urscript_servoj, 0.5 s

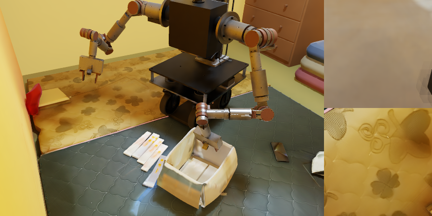R joints -78 52 103 -120 40 116 -19, 460 -451 359, 29 -1 -96, 61 -77 20, 72. L joints -98 -63 131 -100 -50 103 -57, 276 377 165, -46 -2 -89, 4 -100 0, 72. Camera 1320 938 1210, -62 -55 -56, -66 75 0
servoj([-1.3673, 0.9122, 1.7919, -2.0929, 0.7003, 2.0189, -0.3368]) # right
rq_move(0) # right
servoj([-1.7164, -1.1054, 2.2819, -1.7483, -0.8662, 1.7929, -1.0016]) # left
rq_move(1) # left

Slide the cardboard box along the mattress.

rq_move(2) # right
servoj([-1.6416, -1.0798, 2.2952, -1.8448, -0.8452, 1.7922, -1.0360]) # left
rq_move(0) # left
